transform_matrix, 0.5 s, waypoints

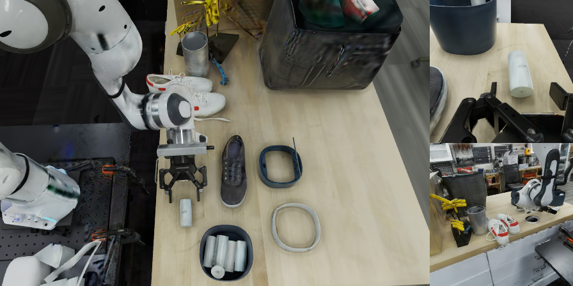R 396 -31 21, 0 -88 -47, -100 -1 1, 78. Camera 481 -261 845, 2 46 -89, 100 -6 -1
matrix: 0.015 -1.000 0.000 0.396 -0.468 -0.007 -0.884 -0.031 0.884 0.013 -0.468 0.021; gripper: 0.078

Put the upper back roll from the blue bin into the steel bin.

gripper: 0.025
